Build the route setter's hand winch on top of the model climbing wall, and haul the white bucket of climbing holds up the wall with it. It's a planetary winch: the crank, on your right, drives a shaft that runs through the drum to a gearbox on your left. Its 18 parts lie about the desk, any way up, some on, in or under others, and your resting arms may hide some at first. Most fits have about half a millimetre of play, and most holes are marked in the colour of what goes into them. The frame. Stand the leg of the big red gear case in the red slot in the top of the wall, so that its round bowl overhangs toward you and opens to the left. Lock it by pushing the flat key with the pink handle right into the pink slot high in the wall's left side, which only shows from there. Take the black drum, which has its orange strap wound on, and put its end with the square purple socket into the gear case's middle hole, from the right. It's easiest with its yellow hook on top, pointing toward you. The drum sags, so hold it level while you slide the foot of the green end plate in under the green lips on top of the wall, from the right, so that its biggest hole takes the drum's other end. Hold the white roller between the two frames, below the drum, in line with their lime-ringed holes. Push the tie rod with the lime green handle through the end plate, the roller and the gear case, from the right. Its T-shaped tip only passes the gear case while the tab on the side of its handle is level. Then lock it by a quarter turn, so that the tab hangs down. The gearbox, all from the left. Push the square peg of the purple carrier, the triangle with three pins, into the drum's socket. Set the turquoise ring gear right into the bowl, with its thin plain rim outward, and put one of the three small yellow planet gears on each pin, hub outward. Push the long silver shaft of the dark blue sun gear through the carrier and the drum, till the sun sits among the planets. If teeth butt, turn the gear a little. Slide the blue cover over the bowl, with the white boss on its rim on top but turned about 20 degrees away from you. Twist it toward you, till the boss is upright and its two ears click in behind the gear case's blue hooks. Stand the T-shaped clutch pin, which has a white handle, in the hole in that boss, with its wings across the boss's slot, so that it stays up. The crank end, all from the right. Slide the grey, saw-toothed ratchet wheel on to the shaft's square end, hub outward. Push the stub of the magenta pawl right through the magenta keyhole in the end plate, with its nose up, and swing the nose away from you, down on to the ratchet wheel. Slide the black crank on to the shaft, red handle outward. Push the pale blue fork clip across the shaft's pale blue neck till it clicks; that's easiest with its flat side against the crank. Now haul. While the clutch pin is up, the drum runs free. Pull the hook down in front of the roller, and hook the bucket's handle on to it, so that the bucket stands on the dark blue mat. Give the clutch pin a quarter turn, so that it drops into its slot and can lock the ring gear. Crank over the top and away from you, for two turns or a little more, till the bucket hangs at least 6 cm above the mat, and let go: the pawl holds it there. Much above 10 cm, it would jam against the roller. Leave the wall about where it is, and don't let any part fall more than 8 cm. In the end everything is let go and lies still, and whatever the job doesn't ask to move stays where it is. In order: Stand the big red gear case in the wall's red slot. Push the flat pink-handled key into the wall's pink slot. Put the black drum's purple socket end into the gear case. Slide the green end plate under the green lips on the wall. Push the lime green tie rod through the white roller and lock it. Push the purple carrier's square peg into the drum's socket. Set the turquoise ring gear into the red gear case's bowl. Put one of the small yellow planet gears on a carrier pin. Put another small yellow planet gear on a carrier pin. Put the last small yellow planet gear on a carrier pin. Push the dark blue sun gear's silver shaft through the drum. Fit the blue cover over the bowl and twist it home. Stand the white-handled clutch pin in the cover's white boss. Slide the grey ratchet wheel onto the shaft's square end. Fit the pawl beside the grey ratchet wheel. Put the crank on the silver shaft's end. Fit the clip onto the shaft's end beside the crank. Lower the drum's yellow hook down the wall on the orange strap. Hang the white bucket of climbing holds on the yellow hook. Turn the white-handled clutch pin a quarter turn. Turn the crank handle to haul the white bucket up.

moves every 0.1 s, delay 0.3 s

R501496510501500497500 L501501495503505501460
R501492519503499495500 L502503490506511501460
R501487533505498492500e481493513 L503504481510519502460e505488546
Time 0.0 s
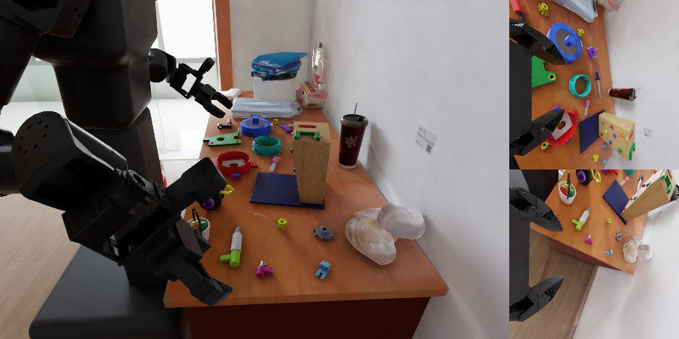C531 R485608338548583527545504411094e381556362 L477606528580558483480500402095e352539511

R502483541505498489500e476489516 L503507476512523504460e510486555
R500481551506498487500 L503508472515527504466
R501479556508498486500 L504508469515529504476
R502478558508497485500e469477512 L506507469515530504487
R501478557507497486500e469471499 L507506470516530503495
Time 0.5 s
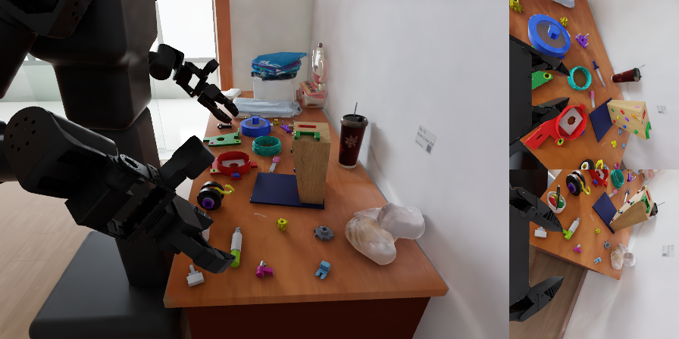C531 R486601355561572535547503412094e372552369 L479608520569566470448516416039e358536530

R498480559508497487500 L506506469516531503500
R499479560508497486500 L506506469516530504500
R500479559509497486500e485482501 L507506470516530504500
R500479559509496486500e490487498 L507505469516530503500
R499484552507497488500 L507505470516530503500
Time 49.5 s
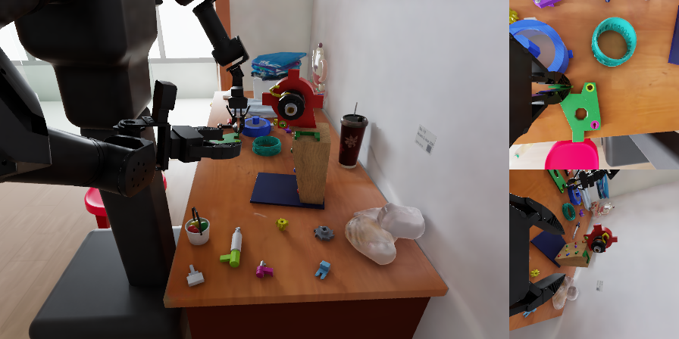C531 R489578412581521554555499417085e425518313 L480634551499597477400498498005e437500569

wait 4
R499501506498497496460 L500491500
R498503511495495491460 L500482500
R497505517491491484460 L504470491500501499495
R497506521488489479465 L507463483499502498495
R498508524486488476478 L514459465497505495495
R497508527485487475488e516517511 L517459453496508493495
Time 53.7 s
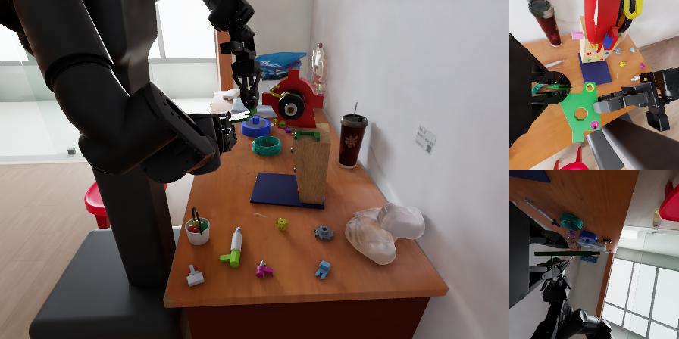C531 R477592479511513599480403515026e456544344 L496586492512592464409525533005e438486569

R502501500
hold
hold
R500500500500500500474
R500500500500500500474
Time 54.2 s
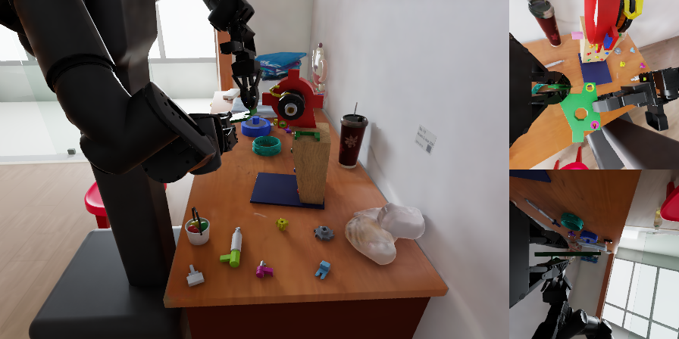C531 R478592479512513598479403515026e456544344 L496586491512592464409525533005e438486569

R500500500500500500483
R500500500500500500491
R500500500500500500491
R500500500500500500491
hold
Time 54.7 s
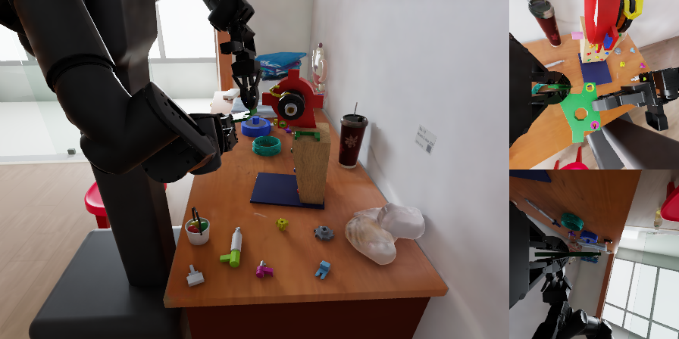C531 R478592479512513598479403515010e456544344 L496586492512592464409525533005e438486569

hold
hold
hold
L500500500500500500516
L500500500500500500516
L500500500500500500514
L500500500500500500506
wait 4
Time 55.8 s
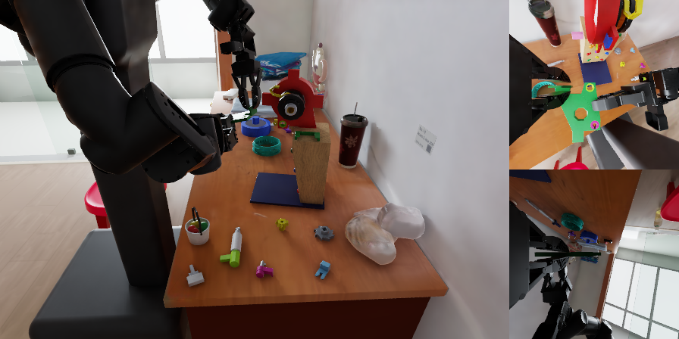C531 R478592479512513598479403515010e456544344 L496586491512592464409525533019e437486569

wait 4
L499491503500500500540
L498483507500500500540
L500472505497494501540
L500466502493488504539
R498496489502501501491 L503468493489480507528
R497492479504502502491 L506471486487474509517
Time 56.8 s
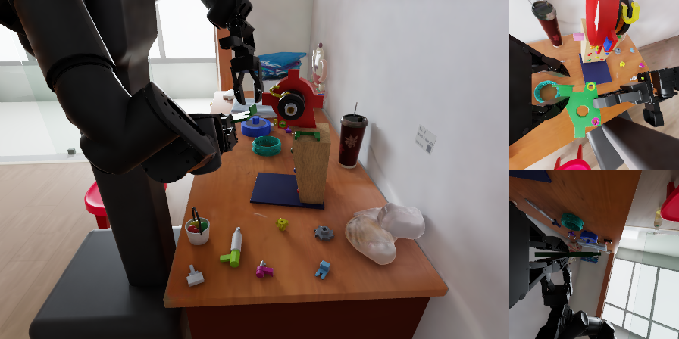C531 R478592479512513598479403515010e455544343 L494580494511592463407523530058e433487570

R494488464507504504491 L504474483488473510507
R492483454509505505491 L503475483488473510500
R491483445511506507491 L502474482488473511500
R491480442513507507491 L502472482487473511500
R493480440515509509491 L502470484488473510500
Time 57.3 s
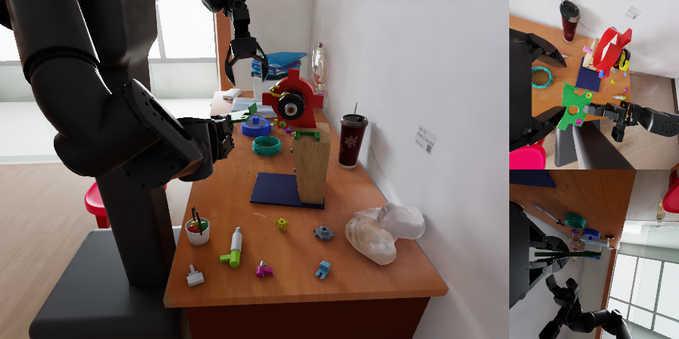C531 R477588465517505598485401507010e449539335 L494567487515584449402506481086e426489572

R496479439517510510491 L502470484488472510500
R501481444520512512491 L502470484487472510500
R505483449523514514491 L501471484487473511500
R511489464525514514491 L501472483487473511500
R516494476525514514491 L501474482487473511500
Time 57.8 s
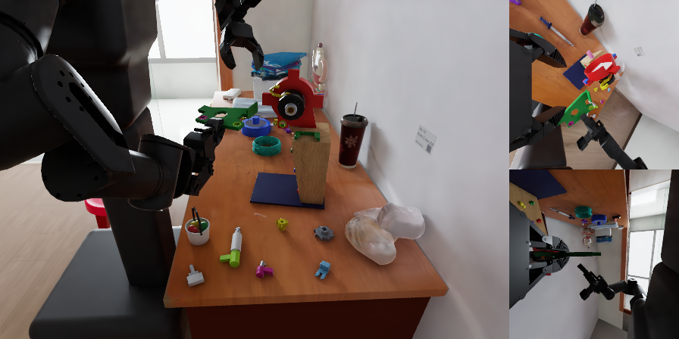C531 R476577437533481593498402481010e438530322 L493554478525576440422479441086e424489572

R521496492525514514491 L501479482486473511500
R524499501525515515491 L501483482486473512500
R527501511526515514491 L501489482487473513500
R529503516526514514491 L503492482487473513500
R530503518526514514491 L504499481487474513500
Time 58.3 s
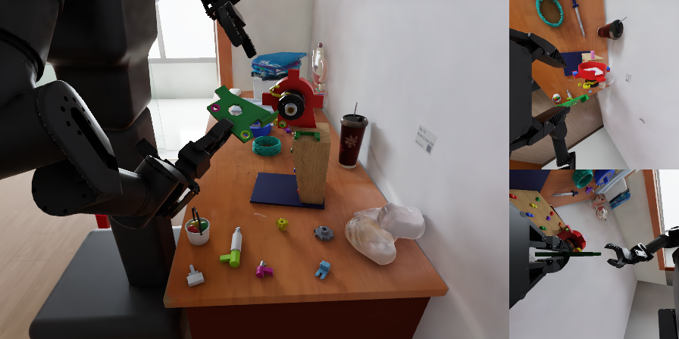C531 R485571423564457564510422438010e434537326 L495540469542567439467449421086e421492573

R531503518526515513491 L507505481487474513500
R530503515526515514491e490533547 L510514481487474514500
R528502511526515514491e486528545 L515519480487473514500e588490459
R523501503523514513491 L521528479487471514500e592537450
R520498500521513511491 L524535476485471515500e583574443
